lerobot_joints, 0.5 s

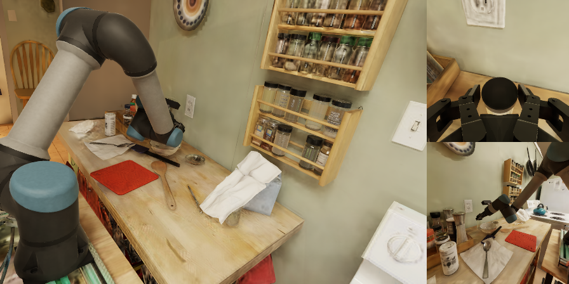R joints -158 -54 110 -199 -97 5, 629 374 109, 78 20 -60, 24 -97 -1, 53. Camera -90 -532 534, 69 62 -38, 71 -68 17
{"j1.pos": -157.6, "j2.pos": -53.9, "j3.pos": 110.1, "j4.pos": -199.0, "j5.pos": -96.6, "j6.pos": 5.4, "grip.pos": 62}

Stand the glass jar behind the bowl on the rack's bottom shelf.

{"j1.pos": -157.7, "j2.pos": -55.0, "j3.pos": 109.9, "j4.pos": -197.4, "j5.pos": -96.5, "j6.pos": 5.2, "grip.pos": 9}
